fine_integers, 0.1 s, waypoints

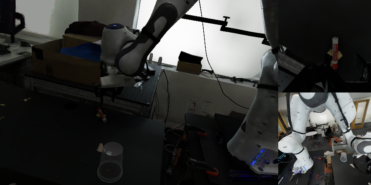R 580 -152 141, 4 -18 -98, 85 52 -6, 48. Camera 397 576 566, 6 -90 -44, -98 -14 16
58009,-15221,14094,14618,26355,-2124,4834

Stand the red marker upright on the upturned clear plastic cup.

60627,-18655,11034,14542,27833,-569,4795
